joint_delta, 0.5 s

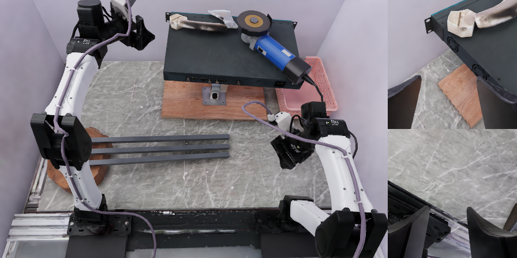R joints -4 58 52 -70 -12 -39, 166 -303 149, 26 20 -95, 59 -81 -1, 49. L joints -5 106 108 -17 36 8, 520 159 369, 72 -66 -21, -67 -74 2, 73. Camera -210 21 958, 52 -2 -85, -2 -100 2

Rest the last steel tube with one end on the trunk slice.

R500500500500500500499 L500503510499506501501
